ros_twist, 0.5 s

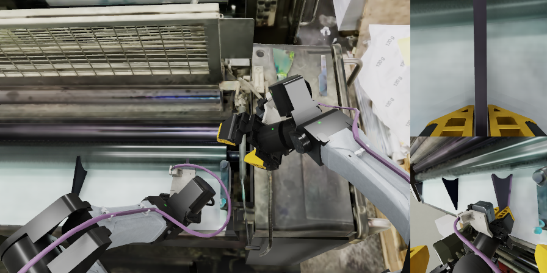R 297 -5 164, 9 74 -67, -20 -65 -74, 84. L 231 129 -28, 48 3 -88, -5 -100 -6, 7. Camera -5 -6 854, 43 9 -90, 4 -100 -8

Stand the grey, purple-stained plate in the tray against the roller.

right_twist: {linear: {x: 0.000, y: 0.000, z: 0.001}, angular: {x: 0.00, y: 0.00, z: 0.00}}
right_gripper: {position: 0.084}
left_twist: {linear: {x: 0.015, y: 0.002, z: -0.016}, angular: {x: 0.00, y: 0.05, z: 0.00}}
left_gripper: {position: 0.000}
